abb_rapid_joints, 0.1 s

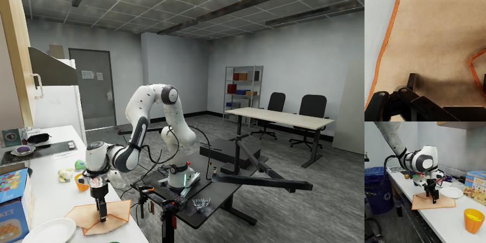R joints 4 15 -1 -129 0 146 19, 550 21 2, 3 -1 -100, 28 96 0, 88. Camera 856 776 622, -74 -64 -23, -65 76 0
MoveAbsJ [3.8,15.1,-1.5,-128.8,-0.5,145.5,19.0], vmax, fine, tool0;
g_MoveTo 87.6;

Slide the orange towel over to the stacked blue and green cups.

MoveAbsJ [3.8,15.0,-1.5,-129.1,-0.4,145.5,19.1], vmax, fine, tool0;
g_MoveTo 87.4;
